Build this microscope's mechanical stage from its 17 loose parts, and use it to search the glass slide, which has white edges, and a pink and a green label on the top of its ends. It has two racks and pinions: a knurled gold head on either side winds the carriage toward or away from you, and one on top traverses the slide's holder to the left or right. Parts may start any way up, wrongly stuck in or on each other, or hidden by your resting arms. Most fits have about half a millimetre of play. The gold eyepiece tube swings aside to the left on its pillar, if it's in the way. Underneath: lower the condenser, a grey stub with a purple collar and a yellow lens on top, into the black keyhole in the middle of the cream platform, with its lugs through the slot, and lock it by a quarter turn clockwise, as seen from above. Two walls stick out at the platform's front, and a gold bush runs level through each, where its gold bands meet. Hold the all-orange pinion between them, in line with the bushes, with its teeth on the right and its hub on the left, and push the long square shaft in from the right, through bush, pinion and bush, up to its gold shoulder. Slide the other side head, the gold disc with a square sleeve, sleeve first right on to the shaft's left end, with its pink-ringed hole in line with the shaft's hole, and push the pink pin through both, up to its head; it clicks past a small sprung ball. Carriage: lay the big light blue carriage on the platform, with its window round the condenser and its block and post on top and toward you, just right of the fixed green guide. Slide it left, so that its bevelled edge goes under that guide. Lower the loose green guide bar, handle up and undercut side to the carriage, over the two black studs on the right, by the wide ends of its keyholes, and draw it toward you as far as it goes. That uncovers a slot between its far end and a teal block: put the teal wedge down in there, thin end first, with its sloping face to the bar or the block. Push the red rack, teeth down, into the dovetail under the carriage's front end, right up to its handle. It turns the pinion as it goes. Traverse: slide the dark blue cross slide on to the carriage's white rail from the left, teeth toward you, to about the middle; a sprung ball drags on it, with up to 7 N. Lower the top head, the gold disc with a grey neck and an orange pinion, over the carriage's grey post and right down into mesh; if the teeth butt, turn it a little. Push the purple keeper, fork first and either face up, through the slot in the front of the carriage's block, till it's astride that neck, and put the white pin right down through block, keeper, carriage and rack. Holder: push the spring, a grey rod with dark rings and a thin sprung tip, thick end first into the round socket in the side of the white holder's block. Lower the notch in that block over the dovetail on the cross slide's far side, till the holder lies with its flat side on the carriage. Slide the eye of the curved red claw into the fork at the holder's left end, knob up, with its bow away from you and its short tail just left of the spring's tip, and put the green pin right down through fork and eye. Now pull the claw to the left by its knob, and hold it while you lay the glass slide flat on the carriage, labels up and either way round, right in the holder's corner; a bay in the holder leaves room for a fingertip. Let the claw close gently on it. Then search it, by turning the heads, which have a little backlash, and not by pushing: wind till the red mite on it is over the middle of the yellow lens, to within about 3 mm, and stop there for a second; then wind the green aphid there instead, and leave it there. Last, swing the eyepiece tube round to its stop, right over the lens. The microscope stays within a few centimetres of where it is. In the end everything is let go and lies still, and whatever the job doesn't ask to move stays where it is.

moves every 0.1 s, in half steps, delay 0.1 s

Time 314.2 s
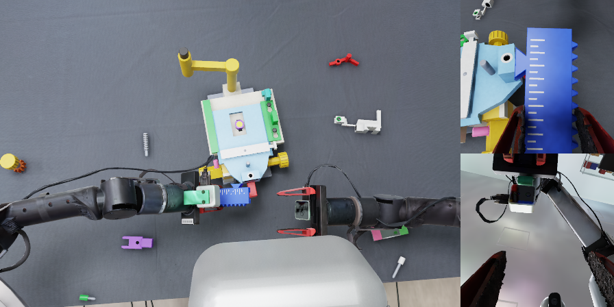C576 R524700271402479495501519402063 L489729288569572512507509401040

L398504615477476545490
L437486574486484527490
L479484537497494510490
L501492510
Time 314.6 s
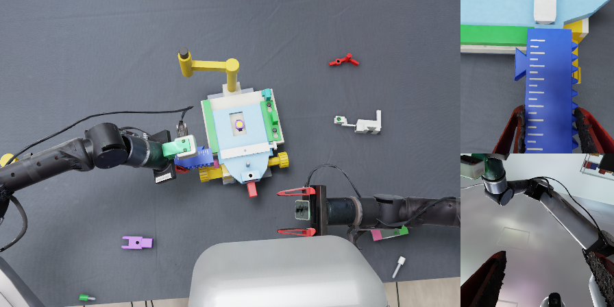C576 R524700271402479495501519402063 L474730303550586510518501402040

L504498500
L502498500
hold
L508508503
L520526505
L526534504
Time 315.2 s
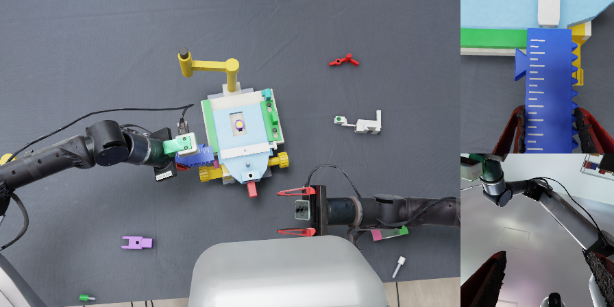C576 R524700271402479495501519402063 L475730304550586510518501402040

L520524497
L510510497
L502504500
hold
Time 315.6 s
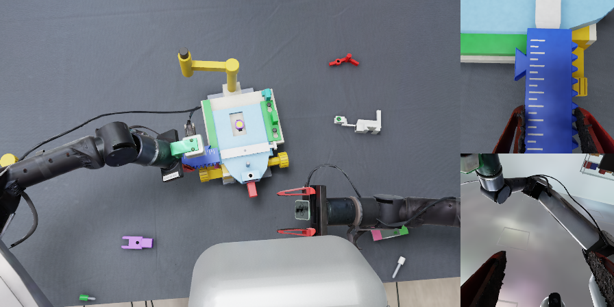C576 R524700271402479495501519402063 L478734304550586509517501402040

hold
L504500502
L506500502
L508498503
L508498503
L506500502
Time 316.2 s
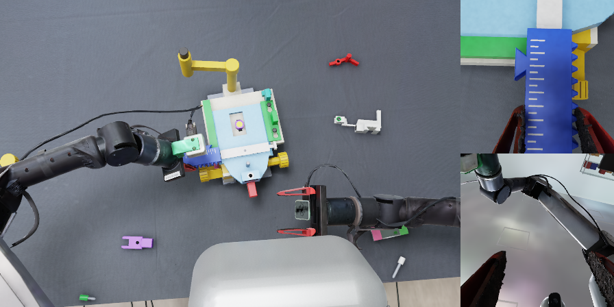C576 R524700271402479495501519402063 L479734304550586509518500402040

L506500502
L504500502
L506500502
L504500502
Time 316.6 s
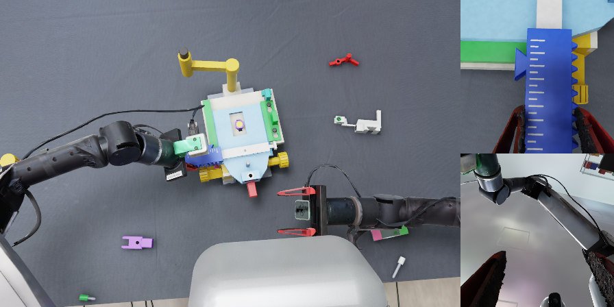C576 R524700271402479495501519402063 L480734305550586509518500402040

L504500502
L504500502
L506500502
L506500502
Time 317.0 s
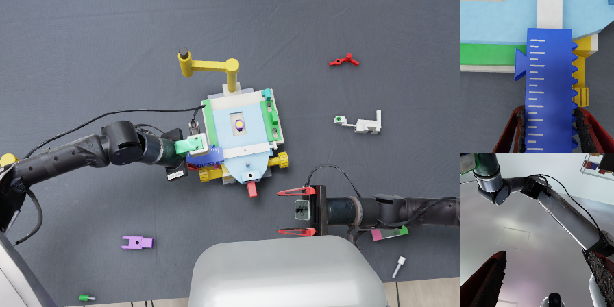C576 R524700271402479495501519402063 L481734305550586509518500402040

L506500502
L506500502
L504500500
hold
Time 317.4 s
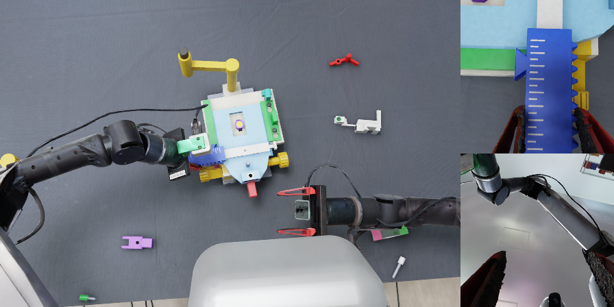C576 R524700271402479495501519402063 L482734305550586509518500402040

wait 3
L508498503502500502506
L514498503
L516498503
L514498503
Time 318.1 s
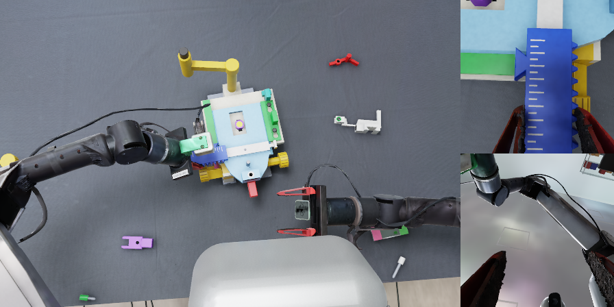C576 R524700271402479495501519402063 L483734306550586510519501402040

L512498503
L512498503
L512498503
L510498503
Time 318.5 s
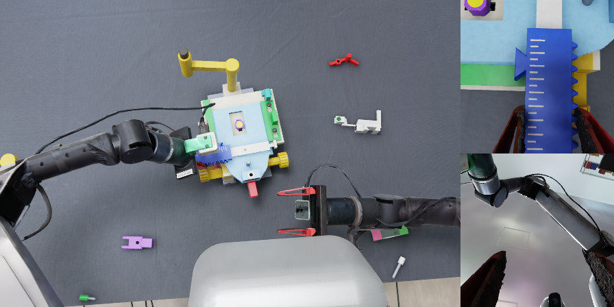C576 R524700271402479495501519402063 L485734306550586510518501402040

L508498503
L508498503
L506498502
L506498502
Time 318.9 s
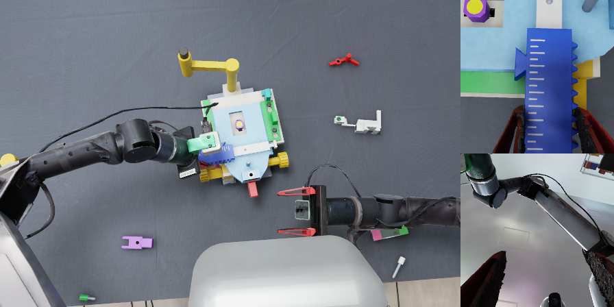C576 R524700271402479495501519402063 L487734306550586510518501402040

L506498502
L506498502
L504498502
L504498502
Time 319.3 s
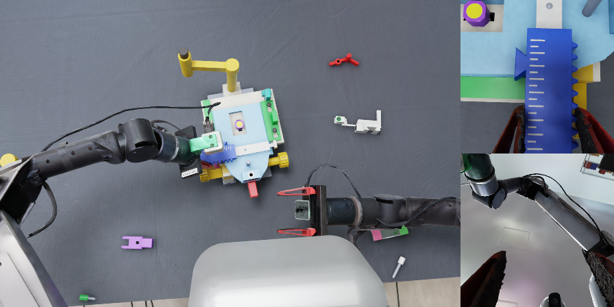C576 R524700271402479495501519402063 L488734306550586510518501402040

L506498502
L506498502
L506498502
L506498502
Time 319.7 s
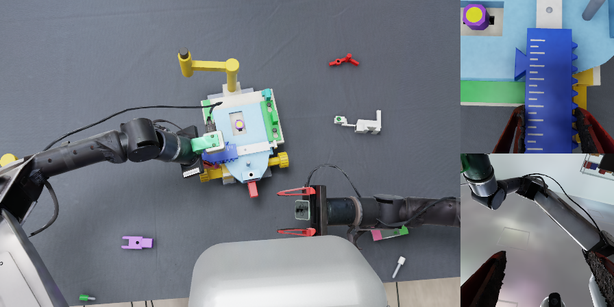C576 R524700271402479495501519402063 L489734307550586510518501402040

L506498502
L504500502
hold
hold
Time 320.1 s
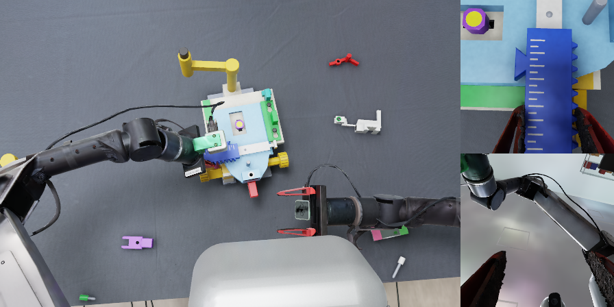C576 R524700271402479495501519402063 L490734307550586510518501402040

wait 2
L506498502
L512498503
L514498503
L514498503
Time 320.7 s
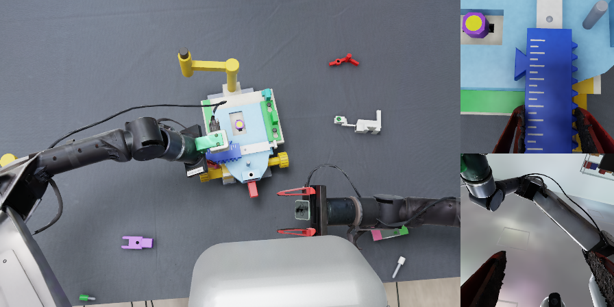C576 R524700271402479495501519402063 L491734307550586510518501402040

L512498503
L510498503
L510498503
L508498503
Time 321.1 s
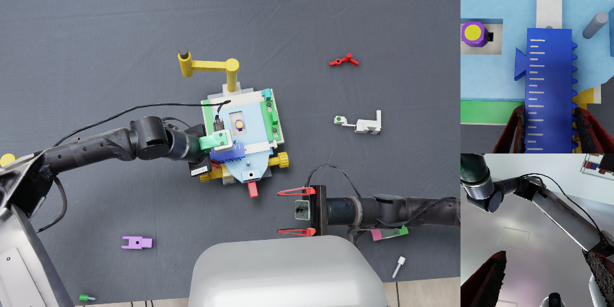C576 R524700271402479495501519402063 L493734307550586510518501402040

L508498503
L508498503
L506498502
L506498502
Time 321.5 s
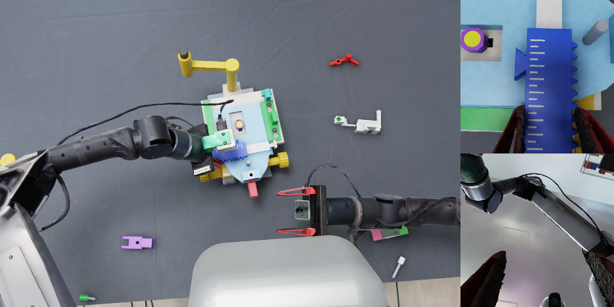C576 R524700271402479495501519402063 L495734308550586510518501402040

L504498502
L506498502
L506498502
L506498502
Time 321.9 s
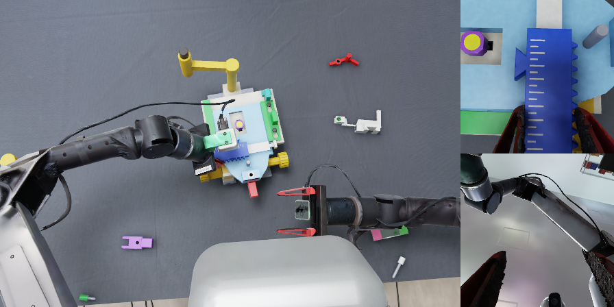C576 R524700271402479495501519402063 L495734308550586510518501402040

L508500503
L508500503
L510500503
L510500503
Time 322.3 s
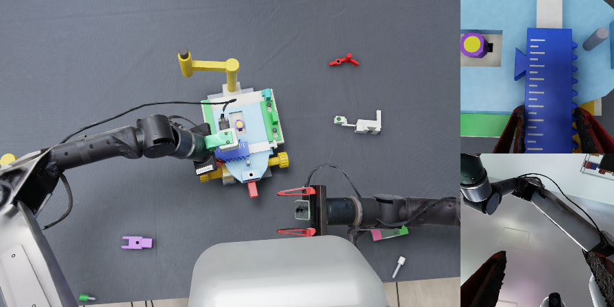C576 R524700271402479495501519402063 L496734308549586510518501402040

L510498503
L508498503
L506500502
L506500502
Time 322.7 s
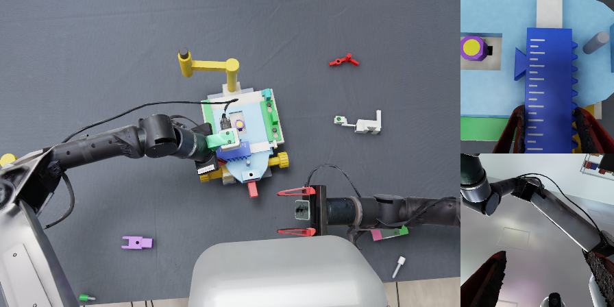C576 R524700271402479495501519402063 L497734308549587510518501402040

L506498502
L504498502
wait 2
L510500503
L516500505
L516500505
L514500503
L512500501
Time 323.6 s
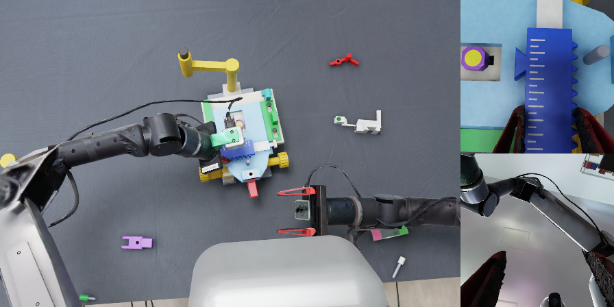C576 R524700271402479495501519402063 L499734309549586510518501402040

L514500501
L512500501
L510500499
L510500499
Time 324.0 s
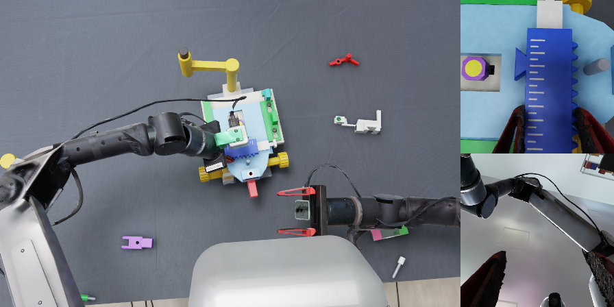C576 R524700271402479495501519402063 L501734310550586510518501402040

L510500499
L508500499
L508500499
L506500498
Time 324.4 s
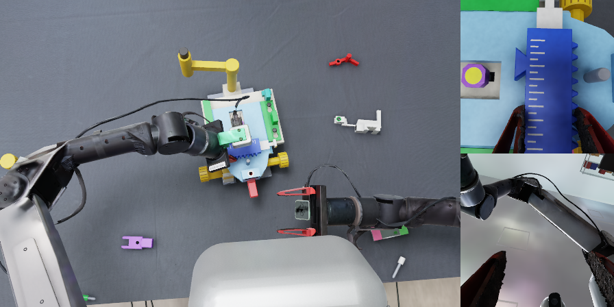C576 R524700271402479495501519402063 L503734310550586510518502402040

L506500498
L504500496
L504500496
L504500498
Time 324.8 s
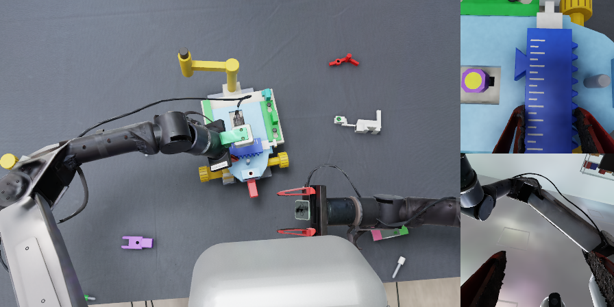C576 R524700271402479495501519402063 L504734310550586511518502402040

L506500498
L506500498
L506500498
L504500496
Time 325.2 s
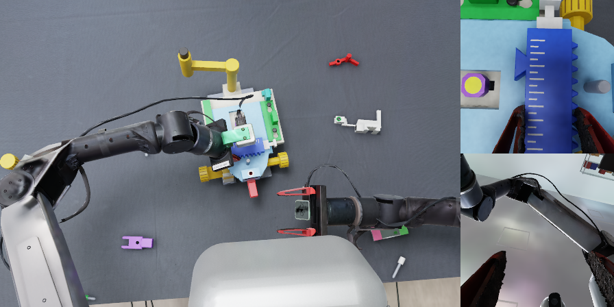C576 R524700271402479495501519402063 L505734310550586510518502402040

L504500496
L506500496
L506500498
L504500496
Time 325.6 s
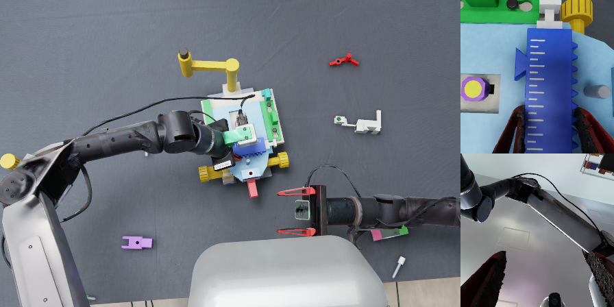C576 R524700271402479495501519402063 L506734311550586511518502402040

L500500496
L500500496
hold
L500500496
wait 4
L498500498500500502516
L498500500500500502516
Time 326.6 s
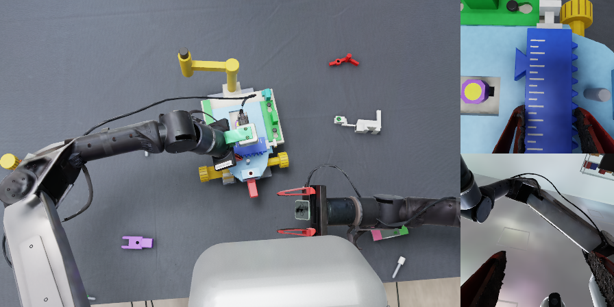C576 R524700271402479495501519402063 L506734311550586510518502402045

L498500500500500502510
L494500502
L496502502
L496500502
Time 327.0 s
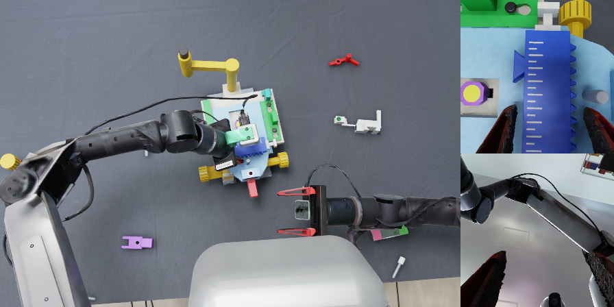C576 R524700271402479495501519402063 L506734311549586510518502402055

L492490499
L486480499
L484472497
L480472499500498498500
L480472499
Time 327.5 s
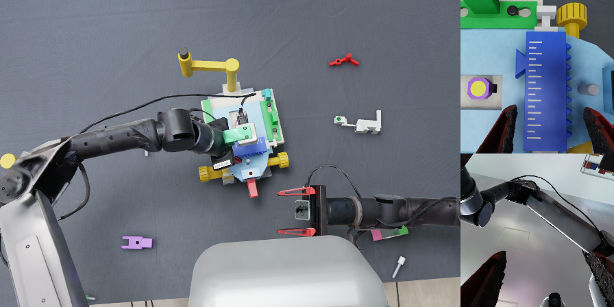C576 R524700271402479495501519402063 L504730310549586510517502402055

L480472499
L484472499
L490484501
L496494502
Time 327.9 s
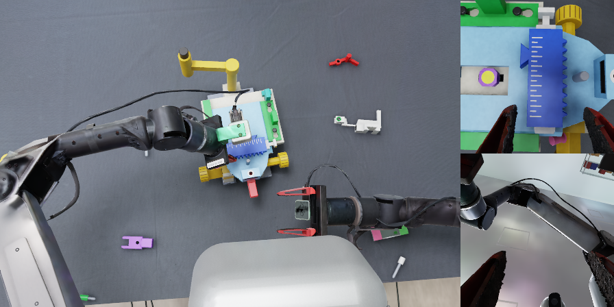C576 R524700271402479495501519402063 L502726310550586511518502402055

hold
hold
R519520521501508492500
R571566571502526474500
R650612625505548452500
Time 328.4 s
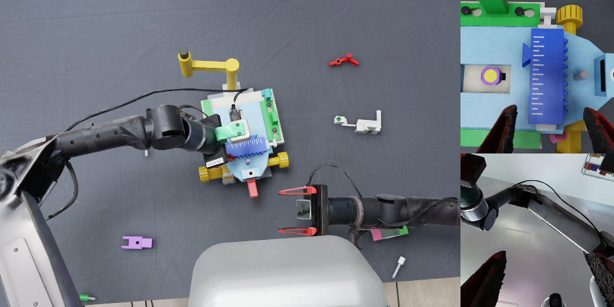C576 R526702273402482498499519402063 L502725310550586511518502402055

R718630647506560438500
R738606625504558442500
R683562579503540458500
R592526532501518480500
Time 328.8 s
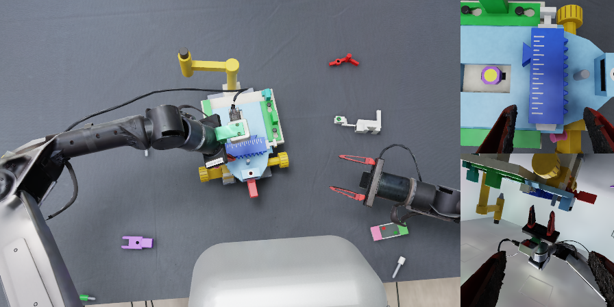C576 R563722297407516532473527408063 L501725310549586511518502402055

R524506508500506496500
hold
hold
hold
